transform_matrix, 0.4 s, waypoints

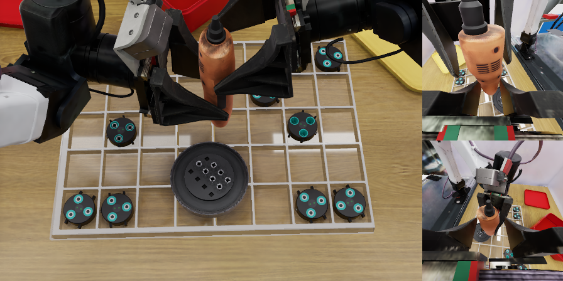R 310 3 254, -16 97 -18, 99 16 1, 71. L 302 1 184, -16 -99 -4, -99 16 -4, 44. Camera -1 -3 698, 43 3 -90, 3 -100 -2
right matrix: -0.035 0.987 -0.155 0.310 0.172 0.159 0.972 0.003 0.984 0.007 -0.175 0.254; gripper: 0.071
left matrix: -0.046 -0.986 -0.159 0.302 -0.036 0.160 -0.986 0.001 0.998 -0.040 -0.043 0.184; gripper: 0.044

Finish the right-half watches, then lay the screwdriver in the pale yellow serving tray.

right matrix: -0.035 0.984 -0.174 0.308 0.167 0.178 0.970 0.010 0.985 0.005 -0.171 0.252; gripper: 0.070
left matrix: -0.030 -0.989 -0.147 0.303 -0.040 0.148 -0.988 0.004 0.999 -0.024 -0.044 0.181; gripper: 0.033
